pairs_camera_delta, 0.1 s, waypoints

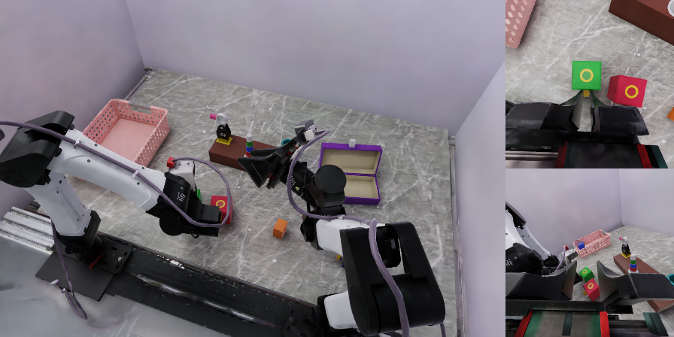R -6 -28 740, -75 -62 22, 54 -40 74, 43. L -167 110 870, -5 -18 98, 100 -7 3, 16. Camera 799, -1 -62 -78

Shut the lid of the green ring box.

R: position x=+40 y=+39 z=+33 rotation rx=-10.7 ry=+16.0 rz=-6.3 grip=+1 | L: position x=-2 y=+1 z=-8 rotation rx=+0.0 ry=+0.0 rz=+0.1 grip=+18
